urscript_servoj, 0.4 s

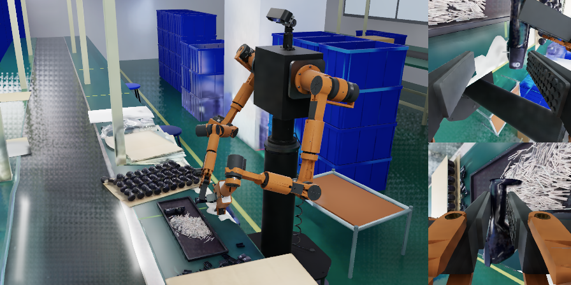R joints 129 -102 -131 -72 29 58 56, 457 191 110, 42 65 -63, -1 -69 -73, 16. L joints -105 -76 94 -97 -69 104 -16, 419 252 112, -11 -78 -62, -6 -62 78, 53. Camera 940 1679 915, -32 -88 -34, -94 34 0
servoj([2.2532, -1.7768, -2.2892, -1.2578, 0.5036, 1.0155, 0.9767]) # right
rq_move(198) # right
servoj([-1.8325, -1.3302, 1.6440, -1.6867, -1.2062, 1.8188, -0.2818]) # left
rq_move(68) # left

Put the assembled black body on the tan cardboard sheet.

servoj([2.2584, -1.7812, -2.2884, -1.2554, 0.5092, 1.0202, 0.9744]) # right
rq_move(255) # right
servoj([-1.8424, -1.3576, 1.7148, -1.8187, -1.1315, 1.8404, -0.4191]) # left
rq_move(60) # left
